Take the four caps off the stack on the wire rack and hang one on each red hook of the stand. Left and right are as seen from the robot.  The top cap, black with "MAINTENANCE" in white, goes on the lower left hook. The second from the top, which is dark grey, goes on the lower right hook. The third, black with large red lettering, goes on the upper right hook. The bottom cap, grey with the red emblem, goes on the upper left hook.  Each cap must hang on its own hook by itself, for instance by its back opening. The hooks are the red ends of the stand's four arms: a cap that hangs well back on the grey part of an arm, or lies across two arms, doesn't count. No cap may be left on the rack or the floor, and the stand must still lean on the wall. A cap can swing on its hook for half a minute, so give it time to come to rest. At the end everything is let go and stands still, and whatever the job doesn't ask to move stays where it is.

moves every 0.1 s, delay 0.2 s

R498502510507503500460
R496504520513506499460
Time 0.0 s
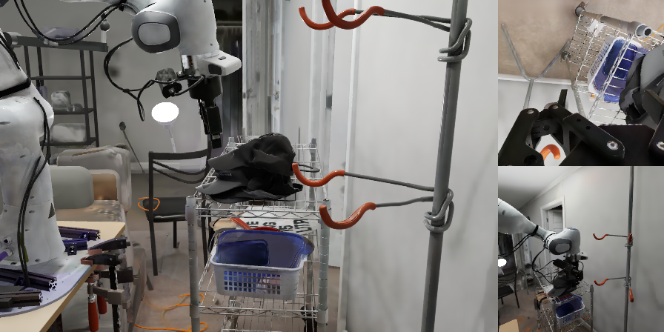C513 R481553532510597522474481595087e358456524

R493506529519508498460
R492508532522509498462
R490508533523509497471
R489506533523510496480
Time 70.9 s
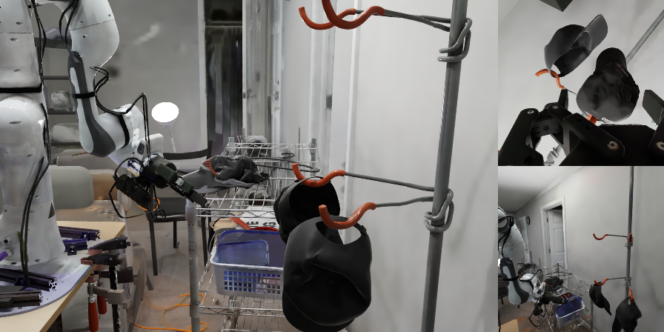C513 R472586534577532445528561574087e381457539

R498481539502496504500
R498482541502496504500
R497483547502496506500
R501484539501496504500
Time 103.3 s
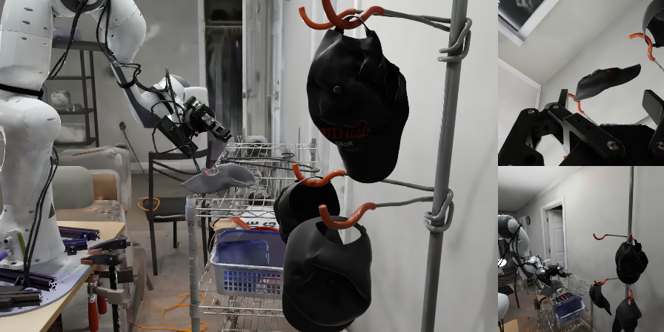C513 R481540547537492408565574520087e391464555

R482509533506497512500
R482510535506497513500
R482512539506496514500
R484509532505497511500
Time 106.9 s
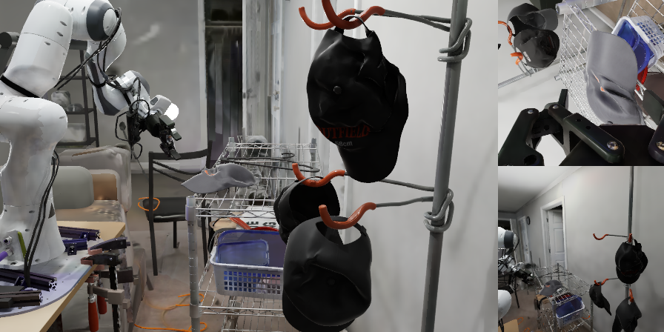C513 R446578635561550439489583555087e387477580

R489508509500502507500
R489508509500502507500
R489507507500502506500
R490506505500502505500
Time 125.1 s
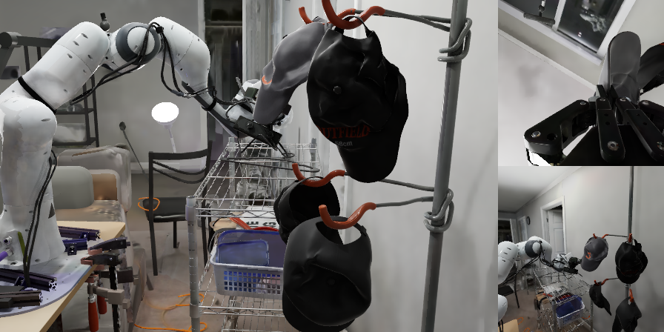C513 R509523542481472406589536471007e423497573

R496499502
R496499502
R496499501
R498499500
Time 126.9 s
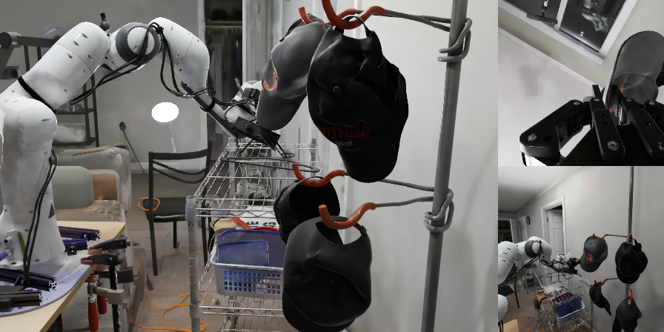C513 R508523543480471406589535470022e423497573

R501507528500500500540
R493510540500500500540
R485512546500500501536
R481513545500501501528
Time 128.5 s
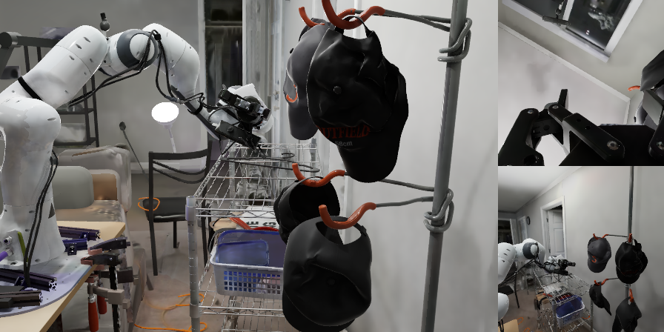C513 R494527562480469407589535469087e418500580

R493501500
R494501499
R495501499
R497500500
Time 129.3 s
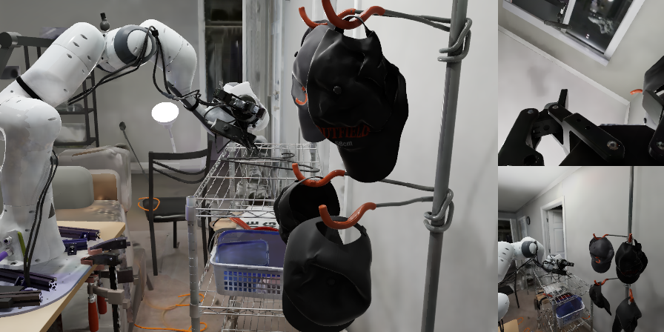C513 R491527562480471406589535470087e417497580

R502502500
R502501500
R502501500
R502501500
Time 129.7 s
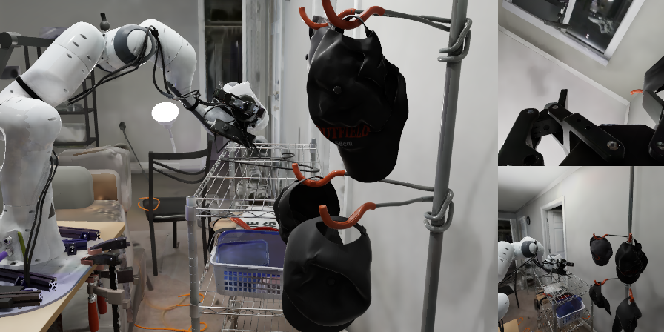C513 R491527562480471406589535470087e416497580

R502501500
R502501500
R502501500
R502501500
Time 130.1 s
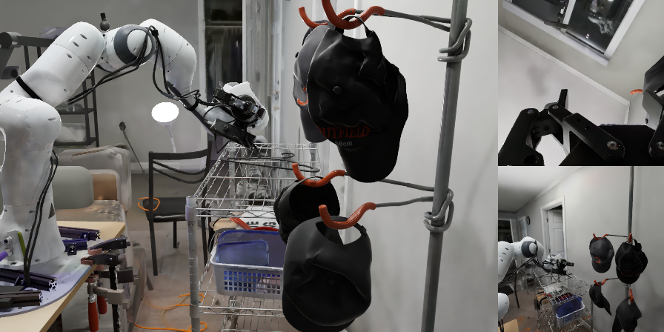C513 R491527562480471406589535470087e416497580

R502501500
R502501500
hold
hold
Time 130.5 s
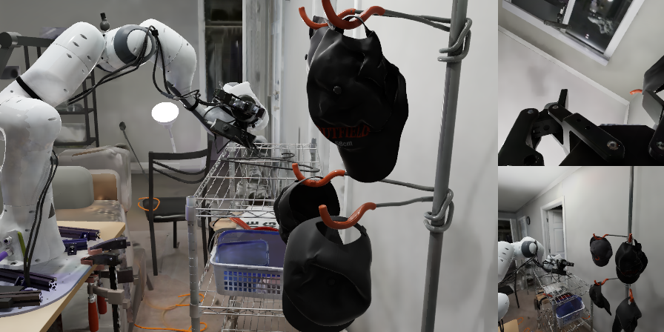C513 R491527562480471406589535470087e416497580

hold
hold
hold
hold
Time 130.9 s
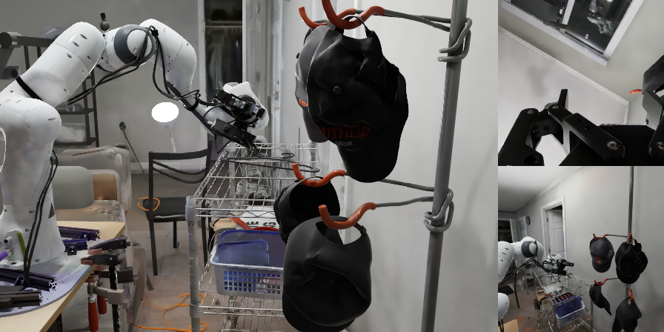C513 R491527562480472406589536471087e416497580

hold
hold
hold
hold
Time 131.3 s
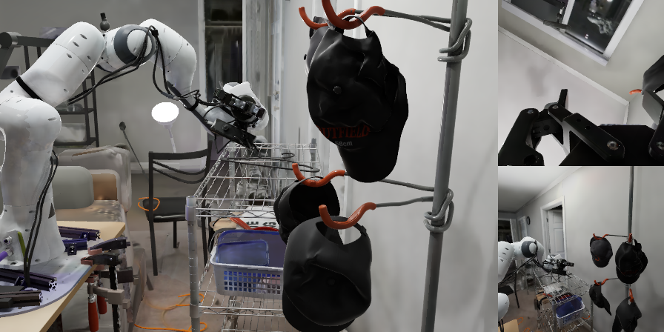C513 R491527562480472406589536471087e416497580

hold
hold
hold
hold
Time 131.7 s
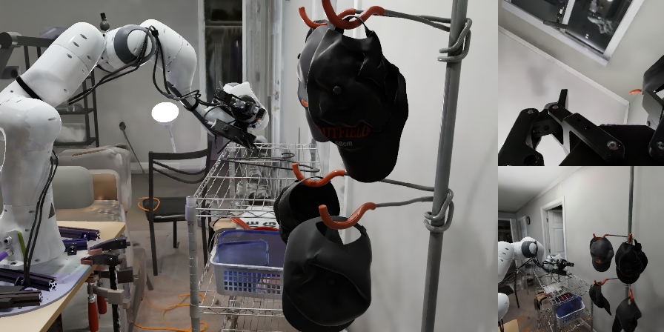C513 R491527562480471406589535470087e417497580

hold
hold
hold
hold
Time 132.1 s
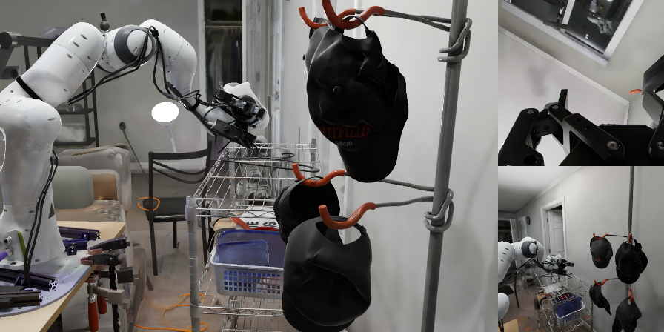C513 R492527562480471406589535471087e417497580

hold
hold
hold
hold
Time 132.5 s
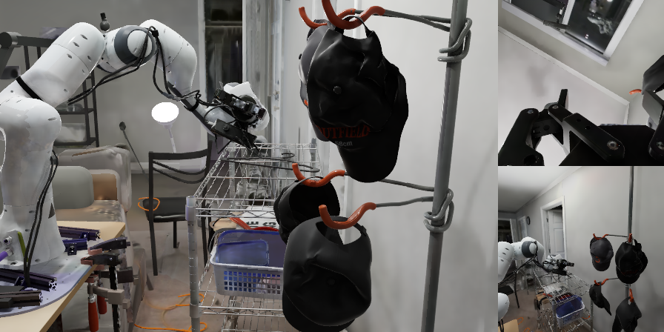C513 R492527562480472406589535471087e417497580

hold
hold
hold
hold
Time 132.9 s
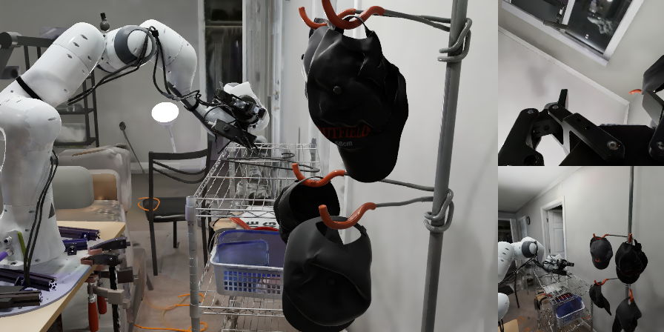C513 R492527562480472406589535471087e417497580

hold
hold
hold
hold
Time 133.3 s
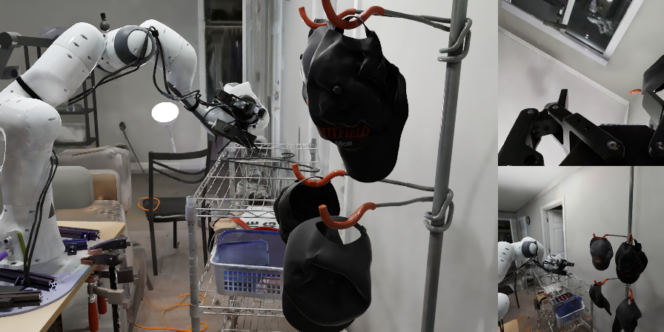C513 R492527562480472406589535471087e417497580

hold
hold
hold
hold
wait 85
done
